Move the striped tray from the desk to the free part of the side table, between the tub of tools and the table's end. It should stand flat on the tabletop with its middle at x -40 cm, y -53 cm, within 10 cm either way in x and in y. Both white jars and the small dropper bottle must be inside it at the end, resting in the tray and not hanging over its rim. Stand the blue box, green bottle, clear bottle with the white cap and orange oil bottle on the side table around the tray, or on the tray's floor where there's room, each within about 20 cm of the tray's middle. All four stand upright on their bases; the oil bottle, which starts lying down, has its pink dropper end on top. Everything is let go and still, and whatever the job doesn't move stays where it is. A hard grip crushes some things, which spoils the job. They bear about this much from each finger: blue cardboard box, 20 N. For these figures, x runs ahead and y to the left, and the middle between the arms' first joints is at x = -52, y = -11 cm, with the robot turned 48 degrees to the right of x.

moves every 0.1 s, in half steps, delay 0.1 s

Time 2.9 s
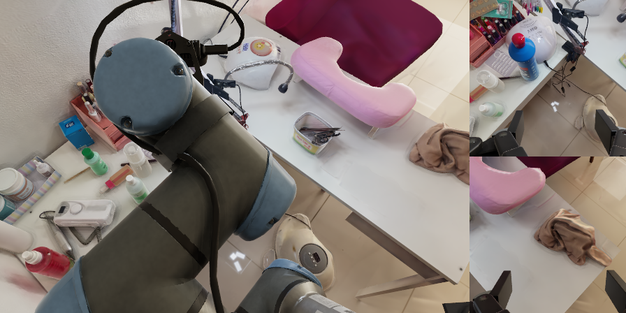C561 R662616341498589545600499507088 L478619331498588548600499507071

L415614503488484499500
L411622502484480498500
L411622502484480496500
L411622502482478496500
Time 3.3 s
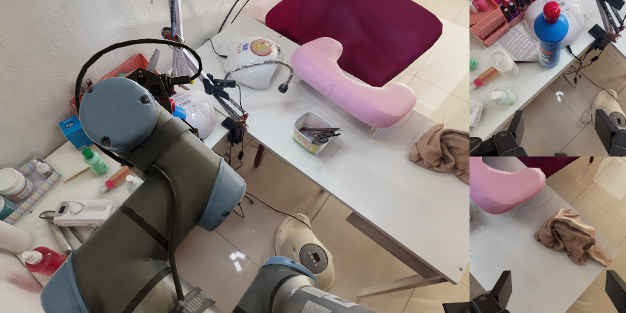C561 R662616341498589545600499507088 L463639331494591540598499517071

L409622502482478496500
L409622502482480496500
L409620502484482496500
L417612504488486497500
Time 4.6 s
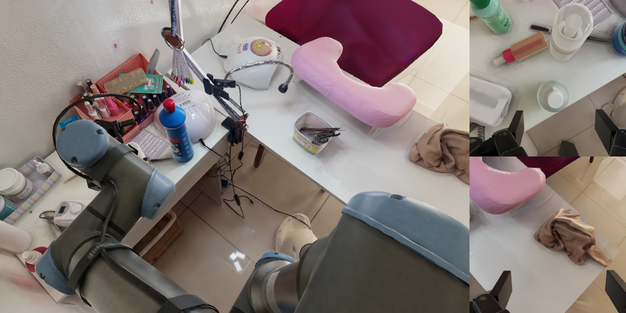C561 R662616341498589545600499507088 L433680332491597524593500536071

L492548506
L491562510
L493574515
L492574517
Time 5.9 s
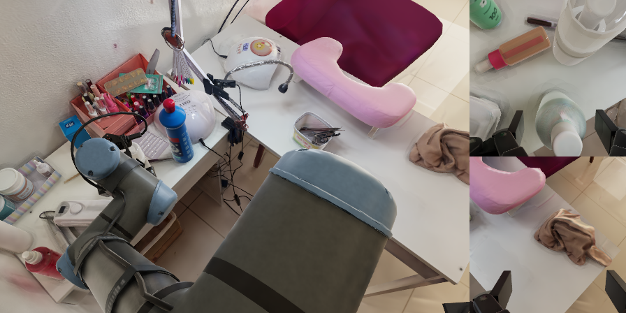C561 R662616341498589545600499507088 L430699336491597524593500536070

L500500500500500500460
L500500500500500500460
L500486500500500500460
L500474500500500500460
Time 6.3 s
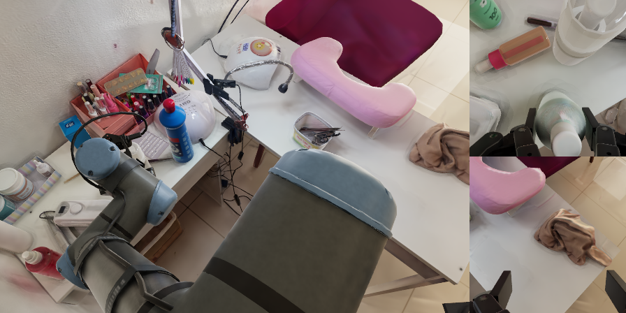C561 R662616341498589545600499507088 L430699336491597524593500536047

L500446500500500500460
L498430502
L498432502
L498448502
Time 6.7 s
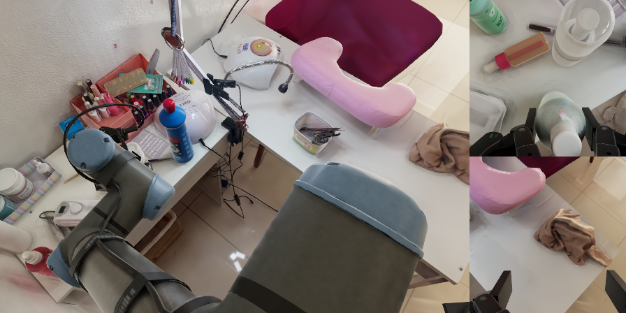C561 R662616341498589545600499507088 L431690336491597524593500536046

L500474500
L500484502
L500496500
hold
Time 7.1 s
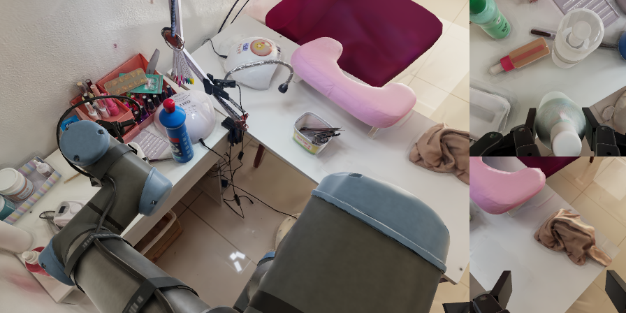C561 R662616341498589545600499507088 L431685336491597524593500536046

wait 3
L516498502
L534500504
L579504506500506500490
L605506507500510500490
L637504511500516500490
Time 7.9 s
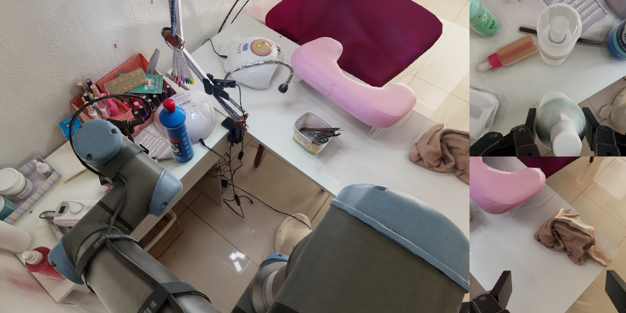C561 R662616341498589545600499507088 L439685336492597524594500534046

L645504510500518500490
L655502511500522500490
L656502509500524500490
L656500509500528500490
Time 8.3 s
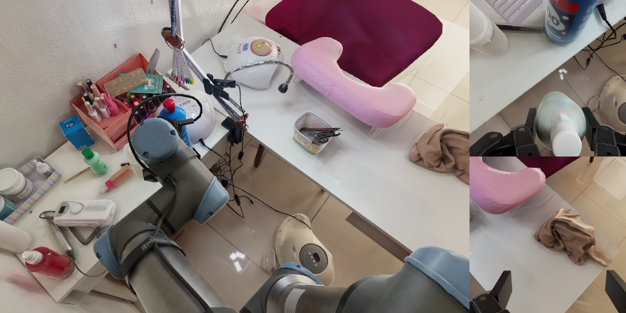C561 R662616341498589545600499507088 L465685339494597525597500523046

L656500507500530500490
L654500506500530500490
L656498507500530500490
L656498507500532500490
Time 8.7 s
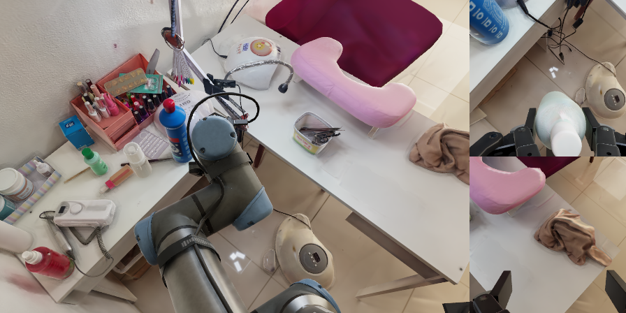C561 R662616341498589545600499507088 L493685340499597526600500505046

L654496508500534500490
L654496510500536500490
L654496510500536500490
L654498508500536500490
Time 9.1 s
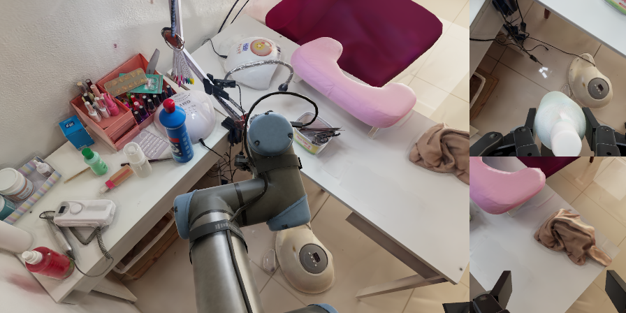C561 R662616341498589545600499507088 L521684341505597525599500483046

L654498508500536500490
L654498508500536500490
L655498511500536500490
L655500511500536500490
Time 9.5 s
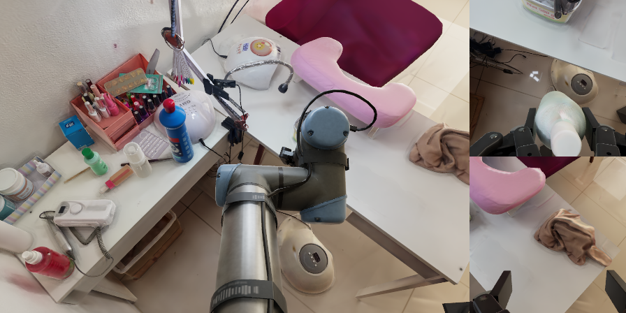C561 R662616341498589545600499507088 L549684343510597524592500462046

L654500510500536500490
L654502508500534500490
L654502508502534500490
L656506507500532500490
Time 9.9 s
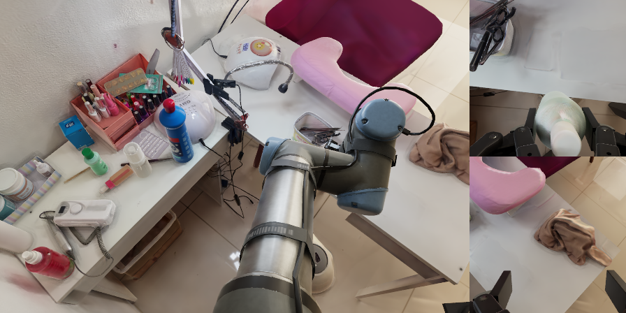C561 R662616341498589545600499507088 L576684344515597521582500442046

L656506509500532500490
L654510508500530500490
L654512506500530500490
L652518506500528500490
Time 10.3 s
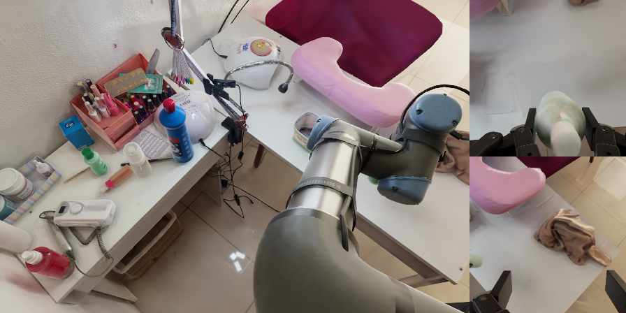C561 R662616341498589545600499507088 L604684346519597518569500427046

L652522506500526500490
L651536505500522500490
L649544505500520502490
L624564504498514502490
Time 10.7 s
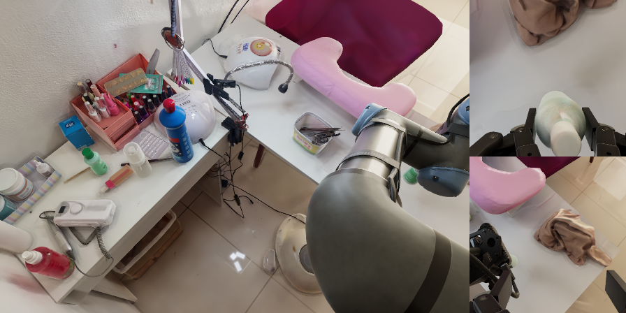C561 R662616341498589545600499507088 L632689348522596515557500418046

L602574505500510502490
L557578503
L534568502
L506552499
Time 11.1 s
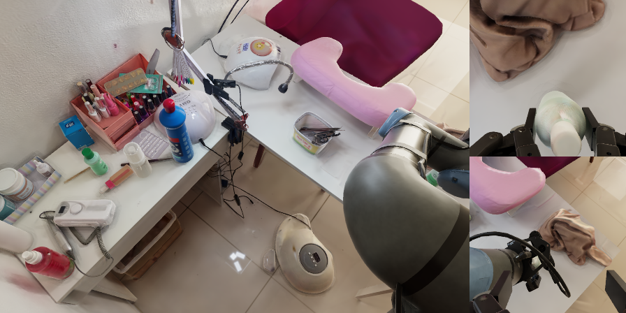C561 R662616341498589545600499507088 L648701348522597514552500414046

L503542497
L500522498
L500512498
L500504498
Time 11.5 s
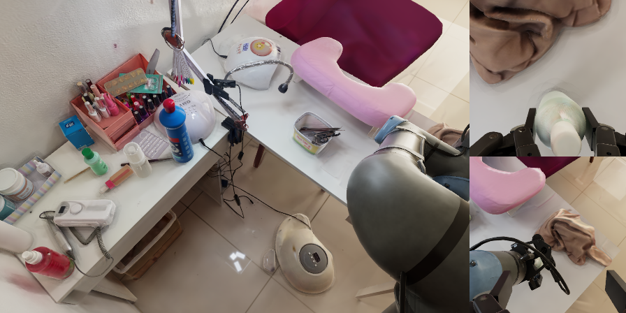C561 R662616341498589545600499507088 L649707348522597514552500414046

hold
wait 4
L500502500498500500522
L500502500498500500522
L497484497500500500522
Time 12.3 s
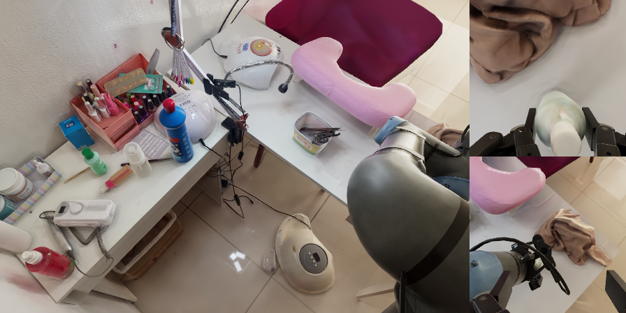C561 R662616341498589545600499507088 L649707348522597513552500414049

L490466498500500500517
L481432492
L476410486
L453398483
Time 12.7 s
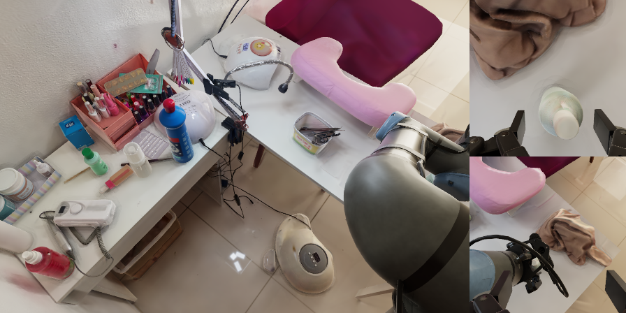C561 R662616341498589545600499507088 L647700347522597513552500414068

L430404482500496500500
L393420482500488500500
L375432482500480500500
L358448482500476500500
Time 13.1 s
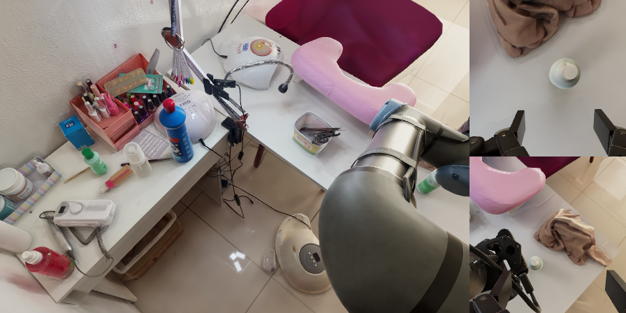C561 R662616341498589545600499507088 L633684344521597514555500417068

L356458482500474500500
L352470483500470500500
L350474484500468500500
L349480486500466498500
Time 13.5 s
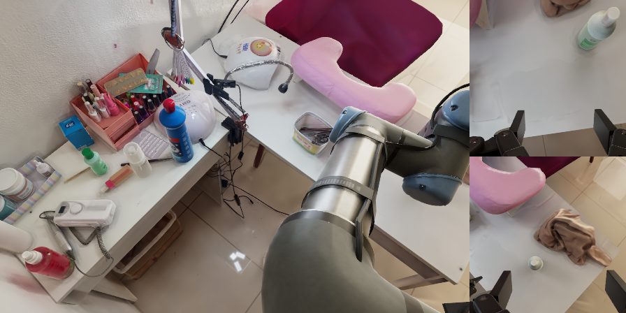C561 R662616341498589545600499507088 L607677341518597517569500427068

L349482486500466498500
L347488486500462500500
L349488486500462500500
L347492488500460500500
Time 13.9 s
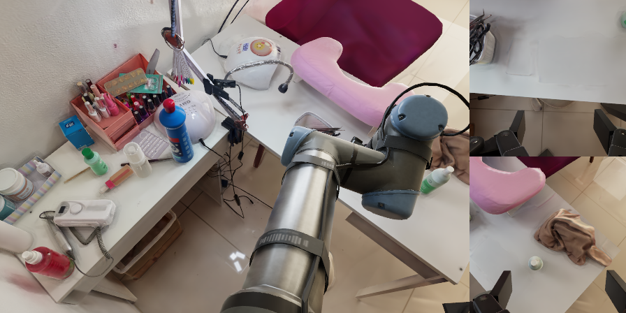C561 R662616341498589545600499507088 L580674338515597521583500444068

L349492488500460500500
L349494488500458500500
L349494488500456500500
L348494490500456500500
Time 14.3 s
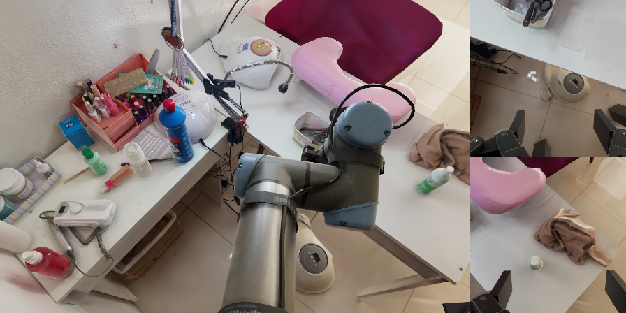C561 R662616341498589545600499507088 L553673337509597524594500467068

L350496493500456500500
L349496495500456500500
L348496494500456500500
L347496496500456500500
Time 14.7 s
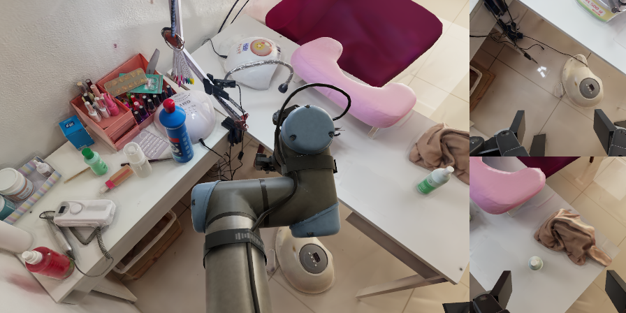C561 R662616341498589545600499507088 L525672336501597526600500494068

L349498499500456500500
L350496503500456500500
L349496505498456500500
L350492509498458500500
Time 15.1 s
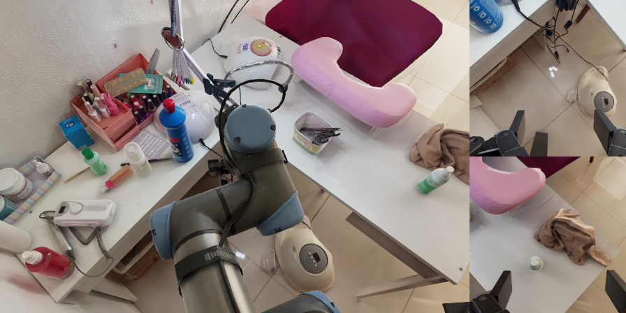C561 R662616341498589545600499507088 L498672336494596526598500522068

L349492513500458498500
L350488519500460500500
L349488523502462500500
L350488530500464500500
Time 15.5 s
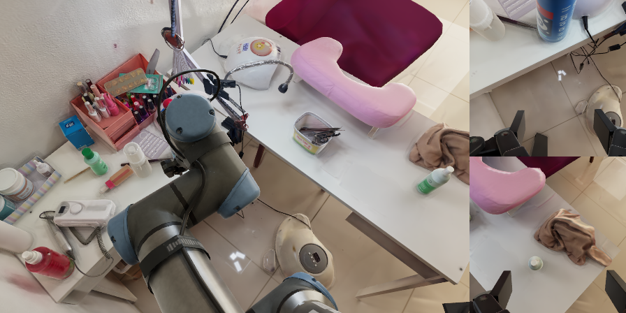C561 R662616341498589545600499507088 L471670338488597523589500546068

L352490530502464500500
L352494536500466500500
L354498539500468500500
L353510541500472500500
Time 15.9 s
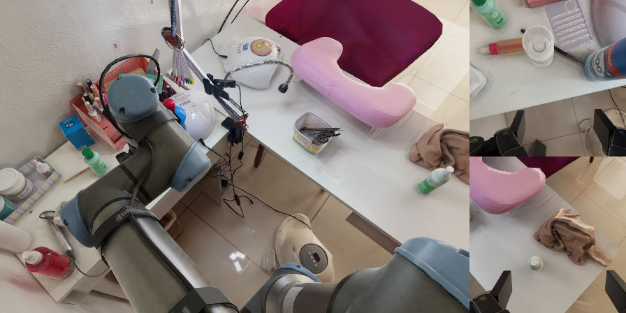C561 R662616341498589545600499507088 L444669344483597520577500564068

L355520543500474500500
L360538540500478500500
L362546540500480500500
L378558534500488500500
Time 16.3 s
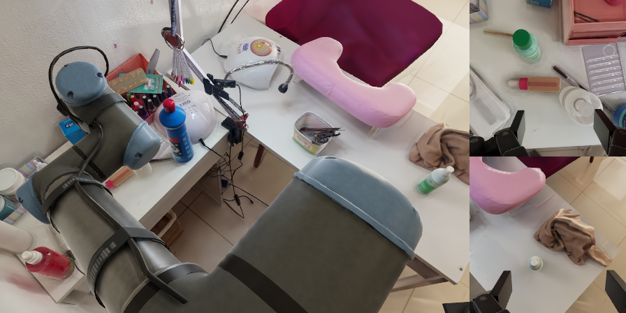C561 R662616341498589545600499507088 L419674351481597517566500575068

L391560531
L424552520
L445536514
L476516507
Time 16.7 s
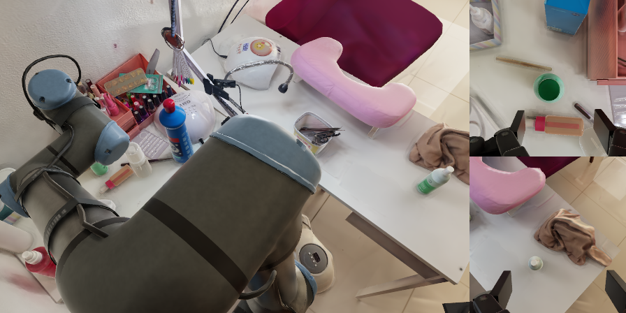C561 R662616341498589545600499507088 L401684356480597516563500578068

L487506503
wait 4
L496508501
L494518501
L487542501
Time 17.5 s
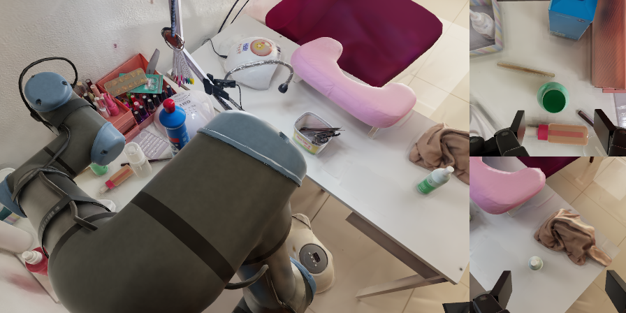C561 R662616341498589545600499507088 L398686357480597516563500578068

L487558503
L485570505
L486568507
L491554504
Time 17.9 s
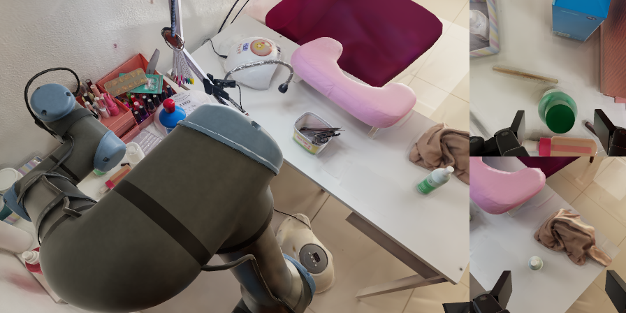C561 R662616341498589545600499507088 L395695358480597516563500578068

L495542503
L500522500
L500512500
hold
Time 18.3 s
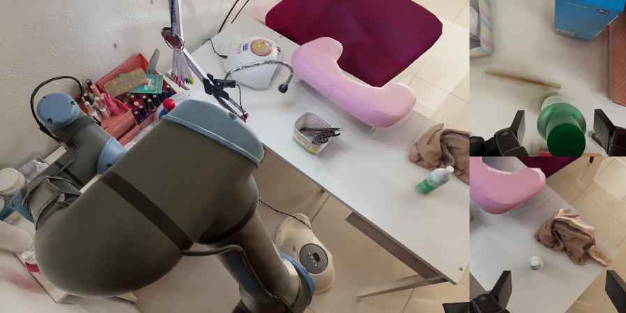C561 R662616341498589545600499507088 L394702359480597516563500578068

hold
hold
L502502498500500500460
L502502498500500500460
L502500498500500500460
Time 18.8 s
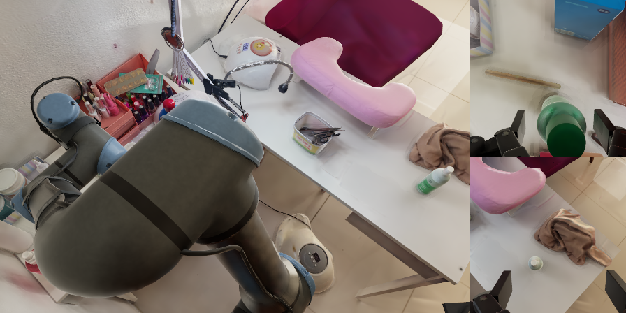C561 R662616341498589545600499507088 L394702359480597516563500578061

L500498500500500500460
L500486500500500500460
L500472500500500500460
L500446502500500500460
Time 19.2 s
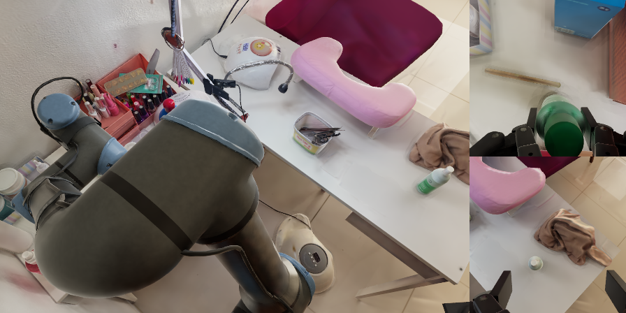C561 R662616341498589545600499507088 L394701358480597516563500578044

L498430502
L498432502
L500448500
L500472500
